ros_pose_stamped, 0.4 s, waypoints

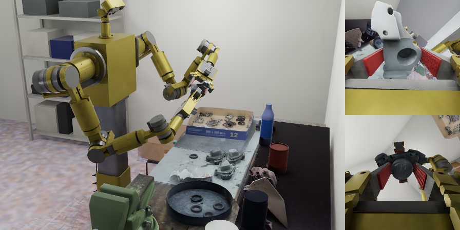R 436 32 334, 5 96 26, -67 22 -71, 48. L 436 59 345, 0 -94 -33, -82 -19 54, 69. Camera 947 -1674 879, -32 88 -34, 94 34 0
right_pose: {position: {x: 0.4358, y: 0.0324, z: 0.3343}, orientation: {x: -0.561, y: 0.236, z: 0.271, w: 0.746}}
right_gripper: {position: 0.0477}
left_pose: {position: {x: 0.4362, y: 0.0587, z: 0.3454}, orientation: {x: 0.723, y: -0.377, z: 0.267, w: 0.514}}
left_gripper: {position: 0.0693}

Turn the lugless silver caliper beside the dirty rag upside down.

right_pose: {position: {x: 0.4356, y: 0.0323, z: 0.3355}, orientation: {x: -0.562, y: 0.236, z: 0.271, w: 0.745}}
right_gripper: {position: 0.0826}
left_pose: {position: {x: 0.4362, y: 0.0587, z: 0.3454}, orientation: {x: 0.722, y: -0.377, z: 0.266, w: 0.515}}
left_gripper: {position: 0.0290}
